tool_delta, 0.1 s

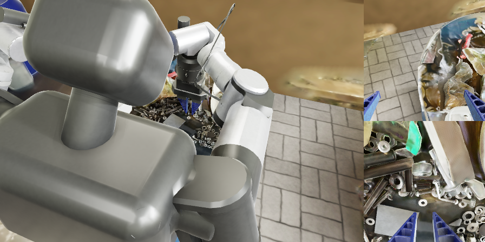R 29 735 643, 0 100 0, 93 -1 -36, 21. L -291 572 759, 48 58 66, 82 -3 -57, 103. Camera 773, 0 78 63, 100 0 0

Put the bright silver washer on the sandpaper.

R499499500500500500499
